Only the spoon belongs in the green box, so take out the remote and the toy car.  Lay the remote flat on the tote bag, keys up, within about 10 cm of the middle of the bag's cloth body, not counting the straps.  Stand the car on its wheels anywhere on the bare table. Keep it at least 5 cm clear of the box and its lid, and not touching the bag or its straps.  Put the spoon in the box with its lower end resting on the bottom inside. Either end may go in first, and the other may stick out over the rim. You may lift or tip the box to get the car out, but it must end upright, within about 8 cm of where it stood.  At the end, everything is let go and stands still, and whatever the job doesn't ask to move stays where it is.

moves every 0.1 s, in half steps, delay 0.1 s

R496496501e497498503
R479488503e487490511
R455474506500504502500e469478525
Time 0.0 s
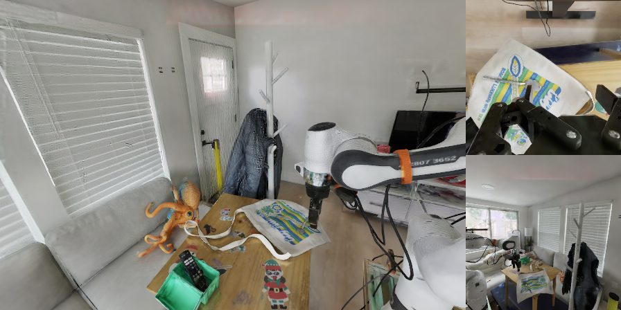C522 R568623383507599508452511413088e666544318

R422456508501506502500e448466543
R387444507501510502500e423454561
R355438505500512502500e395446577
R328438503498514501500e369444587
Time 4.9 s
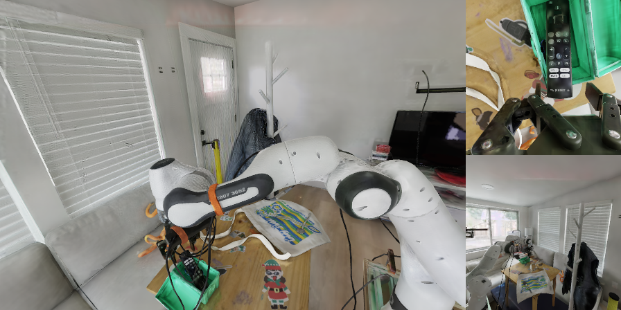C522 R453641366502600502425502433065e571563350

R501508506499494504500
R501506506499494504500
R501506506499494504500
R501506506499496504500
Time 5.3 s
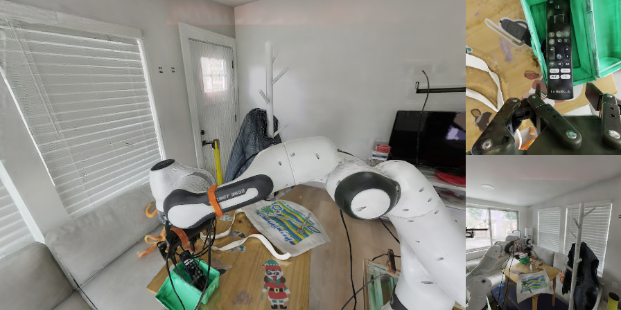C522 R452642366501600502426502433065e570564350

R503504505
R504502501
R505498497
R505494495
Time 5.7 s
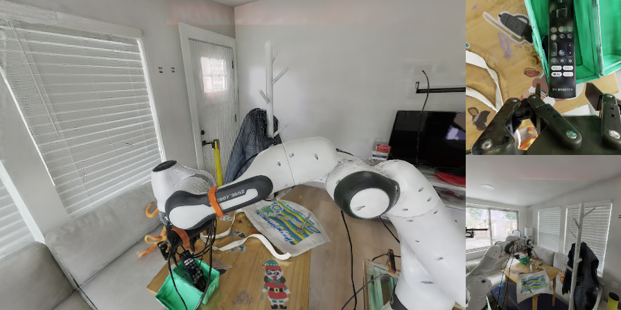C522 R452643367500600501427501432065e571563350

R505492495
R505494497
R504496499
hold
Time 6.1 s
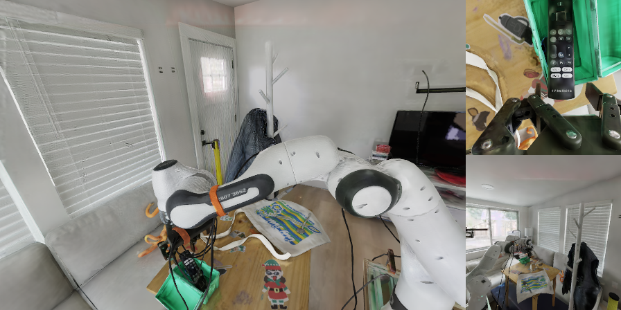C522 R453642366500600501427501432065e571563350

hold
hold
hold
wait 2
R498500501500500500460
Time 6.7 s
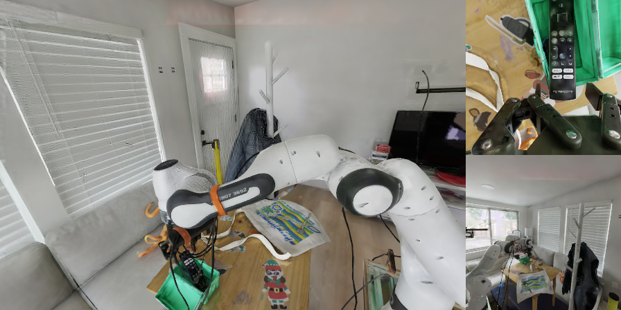C522 R453642367500600501427501432065e572562350

R498500501500500500460
R498500501500500500460
R498500500500500500460
R498500500500500500460
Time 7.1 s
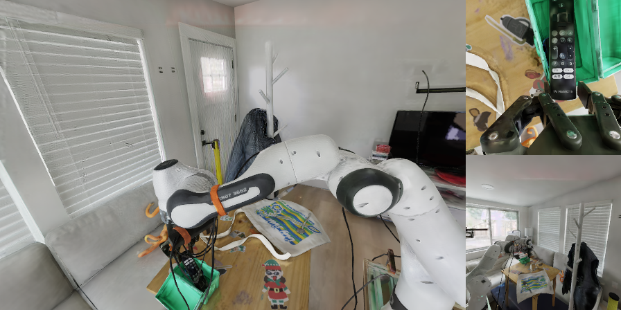C522 R453642367500600501427501432037e572562350

R498500500500500500463
R498500500500500500463
R498500500500500500463
R496464501
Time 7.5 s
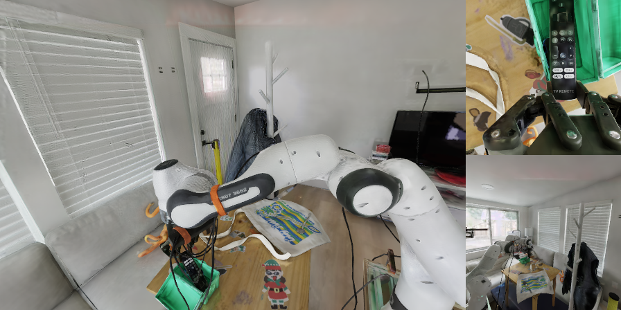C522 R453642367500600501427501432037e572562350

R495426503
R510386517496506499490
R528360528491514496490
R554390542487518493490
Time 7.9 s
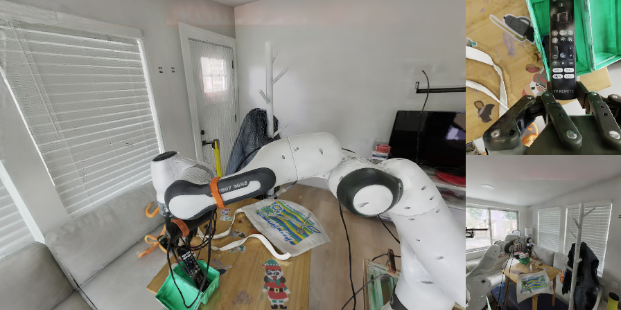C522 R453631368499600500426500433037e573561351

R570430550487520493490
R581470555487522493490
R571494538490516491490
R580508534490516491490
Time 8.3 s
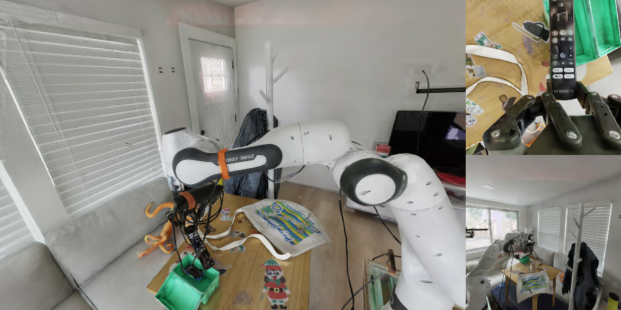C522 R461622377500600494420497440037e578557354

R586512534490516491490
R595514540489518493490
R580510534493516496490
R582510537492516498490
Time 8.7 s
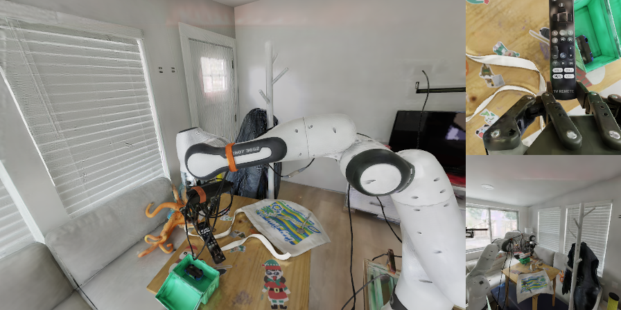C522 R471624383504599489415497447037e583553356

R584510537490516498490
R590514543490516498490
R578510536492512498490
R577510538492514498490
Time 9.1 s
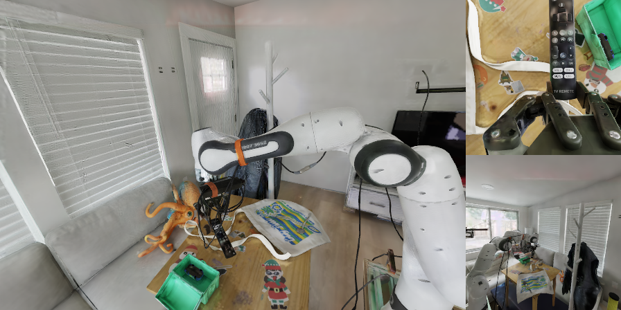C522 R483627391505599484411497455037e590548357

R580510536490514498490
R585512541490516498490
R571510536492512500490
R573510537492514500490
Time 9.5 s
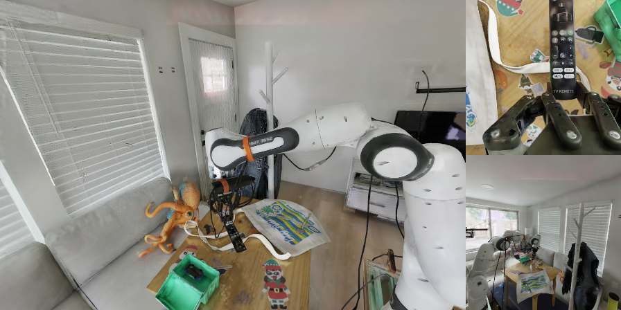C522 R492629397506598479408497461037e595546358

R575510537490514500490
R581510540490516500490
R568508533492514500490
R570508536492514500490
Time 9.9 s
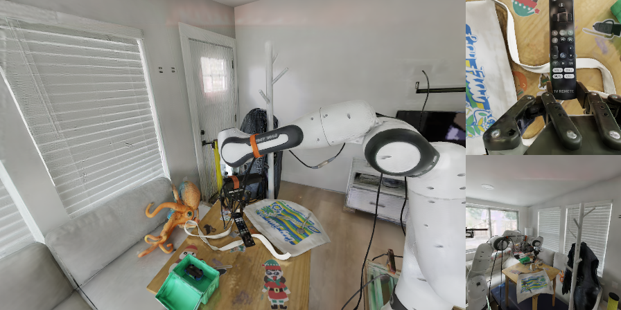C522 R503632405505596474405497469037e599544360

R571508536490514500490
R578510542490516500490
R566506533492512500490
R570506534490512498490
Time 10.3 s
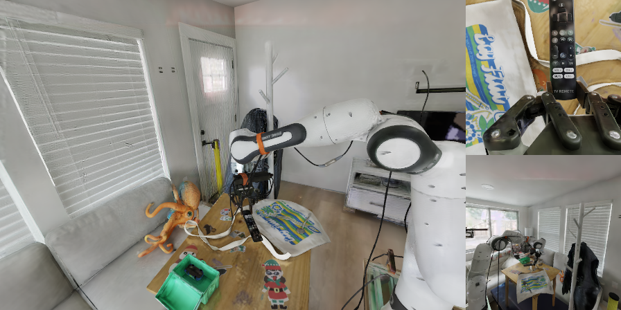C522 R512635411504595470403497475037e602543361

R572506534490514498490
R579506538488516497490
R569502529488512497490
R571502530488512497490
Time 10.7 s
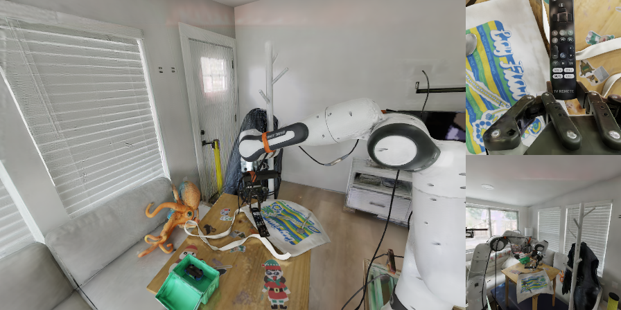C522 R523638419503594466401497483037e605542363

R573502530488514497490
R578504536486516497490
R567500529488512499490
R567506529488512499490
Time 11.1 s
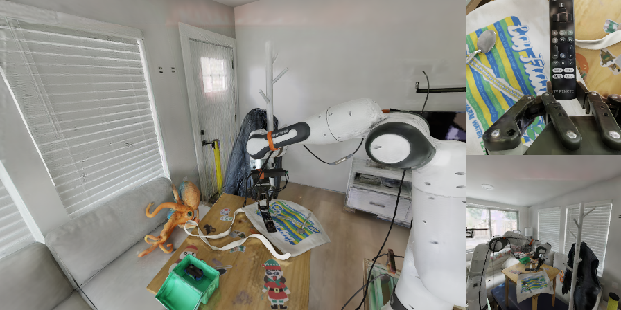C522 R533640425502592461400498491037e607542365

R567512531488514497490
R568518533486514497490
R557518528488512497490
R540528520488510497490
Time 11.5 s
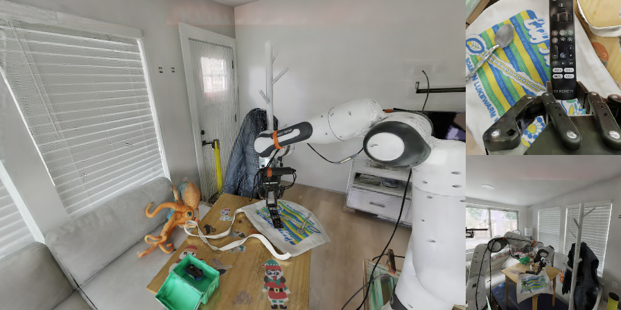C522 R543643431500591458400499498037e608542367

R524536512490508498490
R513540505492506498490
R507538504494504499490
R504532507
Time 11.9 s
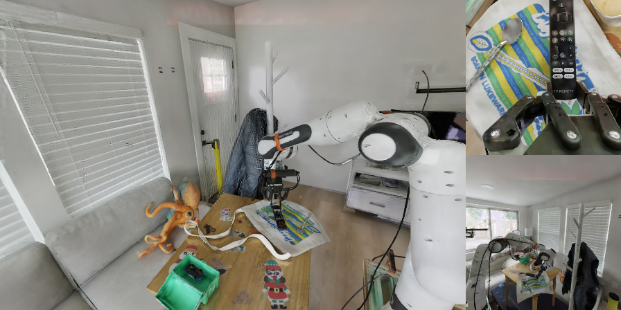C522 R546648431500589454400500501037e608544369

R504526509
R501522511498502500490
R502520509
R501520511498504500490
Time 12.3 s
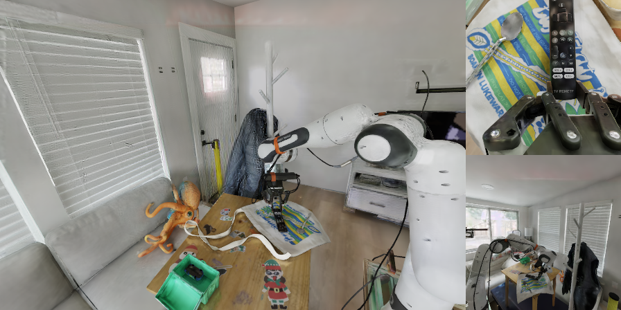C522 R547652431500588453400501502037e606545371

R503520511
R501516511
R500510508
R498504508
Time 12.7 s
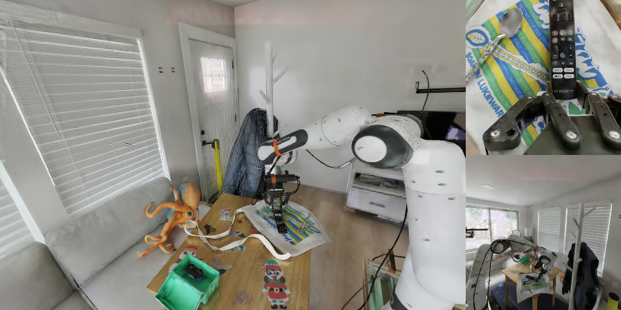C522 R547654432500588453400502503037e606545371

R499502506
R499500506
R499500506
R499500506
R497500503
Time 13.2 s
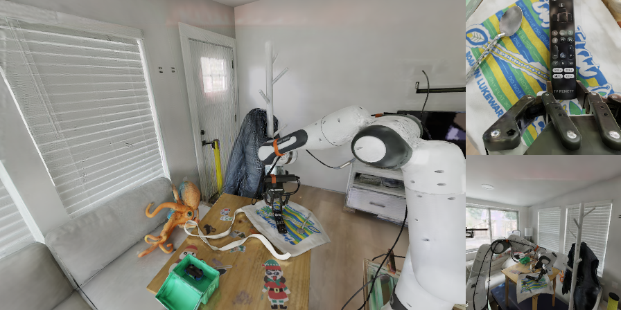C522 R547654432499588453400501503037e606545372

R497502503
R496502501
hold
hold
hold
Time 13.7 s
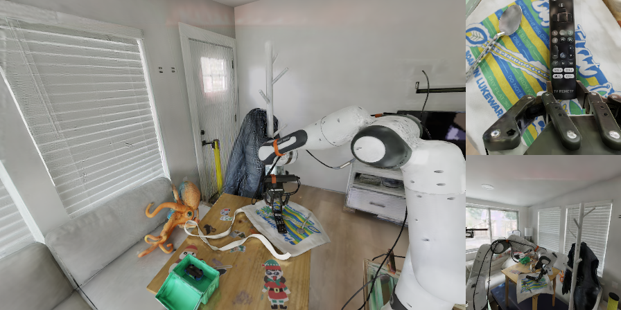C522 R547654432499588453400501503037e606545372

hold
R499498504
hold
hold
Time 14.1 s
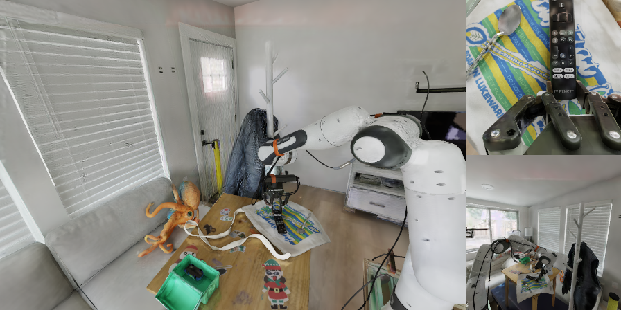C522 R547654433499588453400501503037e605545372

hold
hold
hold
R500498498498500500518
R500498498498500500518
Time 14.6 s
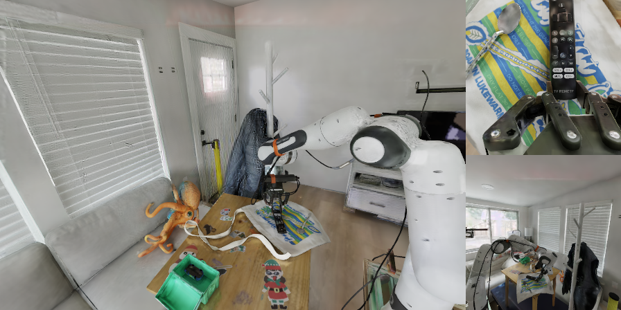C522 R547654433499588453400501503037e605546372

R502498499498500500518
R503498497498500500511
R499466494502502499500
R498432491507502498500
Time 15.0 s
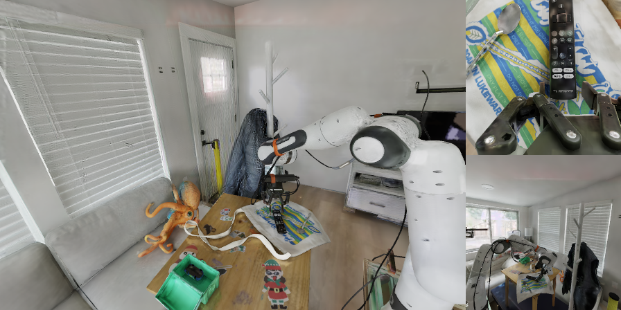C522 R546653433499588453400501503054e606545370

R476412465520508493500
R460402437536512488500
R453424414543514484500
R454452404545514484500
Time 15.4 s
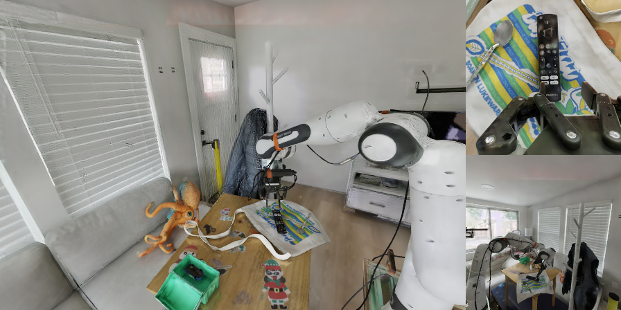C522 R539642429501593462400504508054e609542365

R461480406542512488500
R468496414542512488494
R470502423542514488494
R469500426542514490495
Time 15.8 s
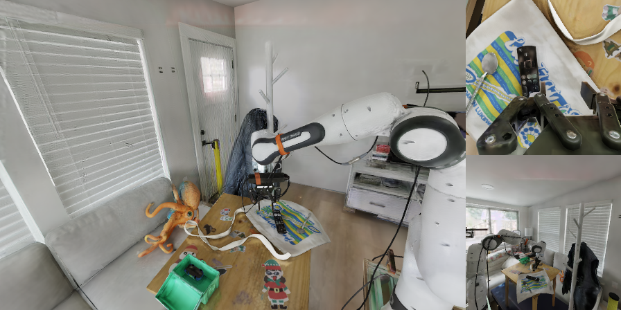C522 R530638415506598479401509514048e613538355

R465496425542512490500
R463492425541512492500
R462492429541512492500
R459492430543512492495
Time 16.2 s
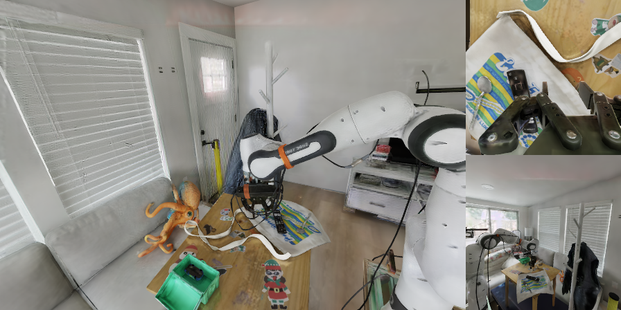C522 R522638403512599495403512522048e614536350

R457492432543510492495
R457492434541510494500
R453490433541510494500
R450490436541510492500
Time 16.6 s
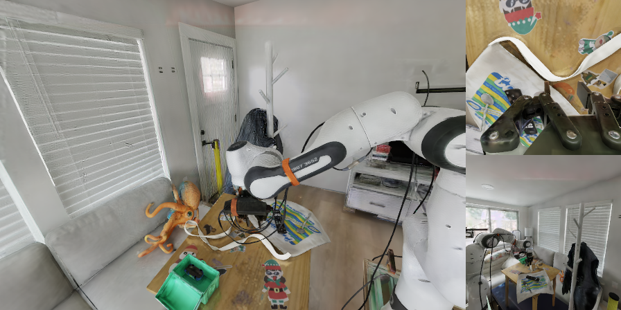C522 R515636392516598513405512529043e613537347

R447490438540510489500
R441490438540512489495
R435490439540512489495
R432492440540512489500
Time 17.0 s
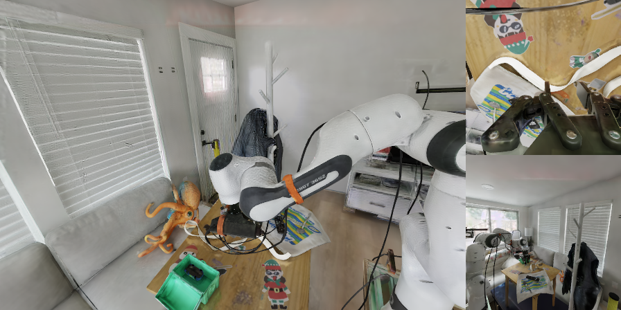C522 R507635379524592530408511538038e605539344

R430492440540510489500
R428490439540510489500
R426490439539510491500
R425490436539512491495
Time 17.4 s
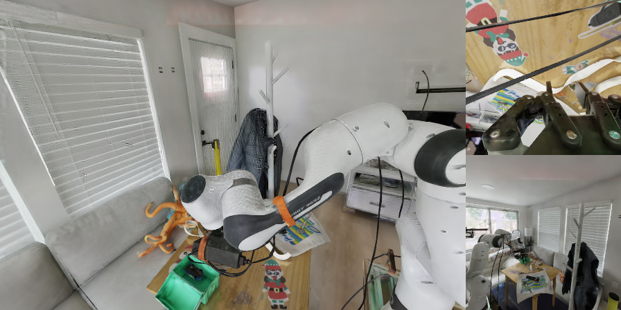C522 R500634369530585543410510543038e595543342

R421490435539512491495
R421490435537512491500
R419502435539510491500
R419514435539510491500
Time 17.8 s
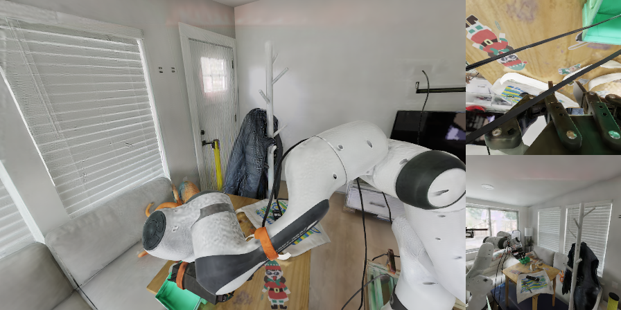C522 R492633359538574555414507550033e581553336

R422522440537510493500
R438520460528508496500
R451530480519506498500
R464532497512504501500
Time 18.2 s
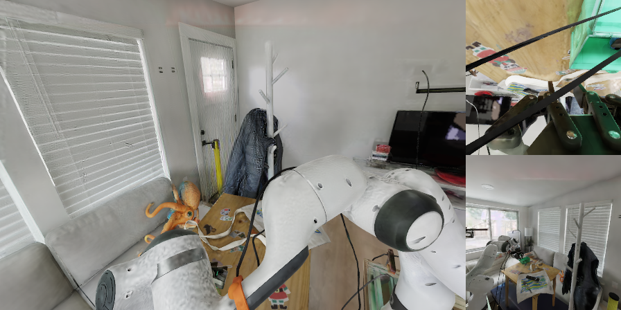C522 R485637349543564563416504554033e568566330

R472530505510504502500
R478524505508502502500
R483520502508500502500
R485514501508500502500
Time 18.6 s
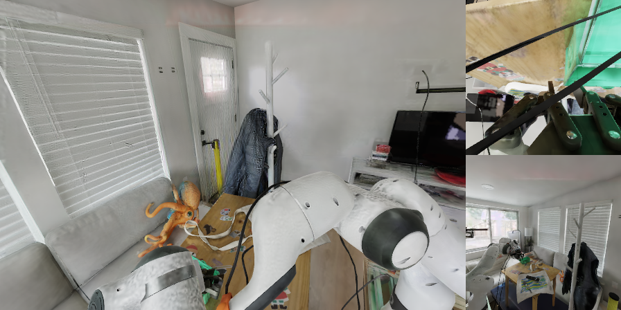C522 R483643349546562563417504556033e564573328

R485512501508498502500
R487510501507498504500
R487512503507498504500
R487512503507498504500
